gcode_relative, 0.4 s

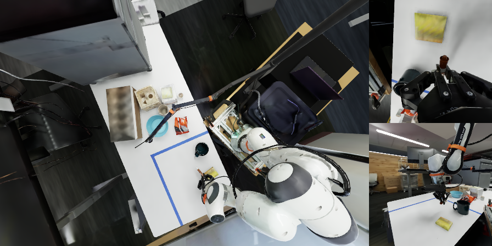R 24 374 113, 22 -14 -97, 4 99 -13, 17. Camera 377 223 1081, 3 -2 -100, -70 -71 0

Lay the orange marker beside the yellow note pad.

G91 G1 X-24.6 Y32.9 Z-32.7 A3.9 B-5.7 C-5.7 S0.5
